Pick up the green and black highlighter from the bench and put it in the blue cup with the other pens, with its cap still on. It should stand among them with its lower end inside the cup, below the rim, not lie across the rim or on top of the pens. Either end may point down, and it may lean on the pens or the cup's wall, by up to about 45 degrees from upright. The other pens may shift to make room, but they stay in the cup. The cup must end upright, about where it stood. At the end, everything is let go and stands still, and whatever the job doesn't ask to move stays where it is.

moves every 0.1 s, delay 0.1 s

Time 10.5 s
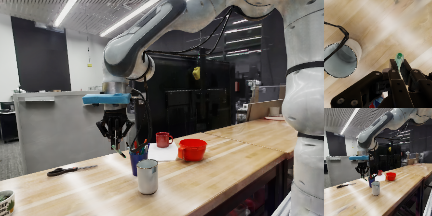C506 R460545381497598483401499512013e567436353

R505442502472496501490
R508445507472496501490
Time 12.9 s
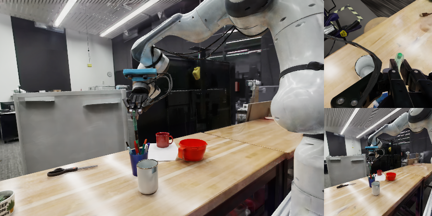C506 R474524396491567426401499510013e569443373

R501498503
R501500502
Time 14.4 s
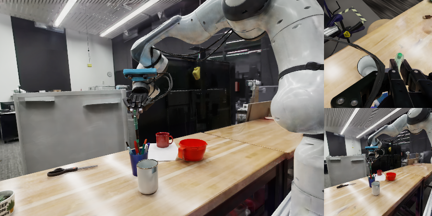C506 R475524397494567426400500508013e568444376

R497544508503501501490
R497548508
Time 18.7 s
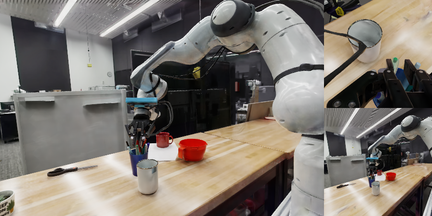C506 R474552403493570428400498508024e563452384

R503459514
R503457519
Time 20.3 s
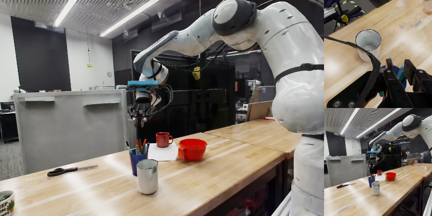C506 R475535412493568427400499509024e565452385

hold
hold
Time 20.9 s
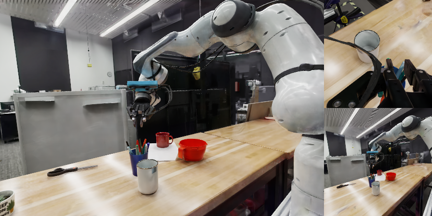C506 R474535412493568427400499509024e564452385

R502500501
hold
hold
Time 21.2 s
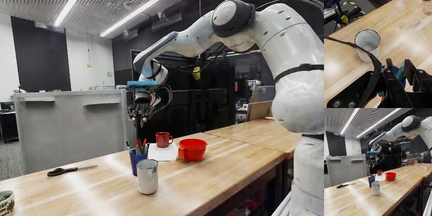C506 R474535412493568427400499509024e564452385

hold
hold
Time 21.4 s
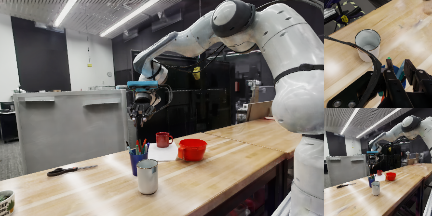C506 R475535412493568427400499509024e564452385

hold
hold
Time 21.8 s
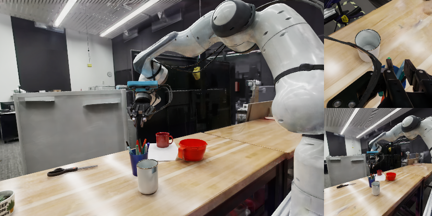C506 R474535412493568427400499509024e564452385

hold
hold
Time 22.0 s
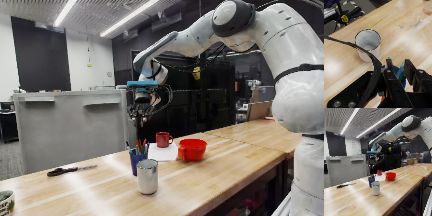C506 R474535412493568427400499509024e565452385

hold
hold
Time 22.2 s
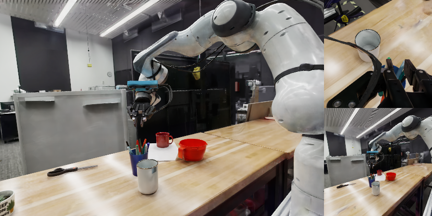C506 R474535412493568427400499509024e565452385

hold
hold
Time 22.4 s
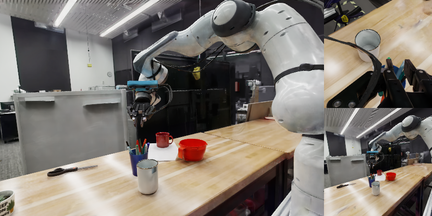C506 R474535412493568427400499509024e565452385

done
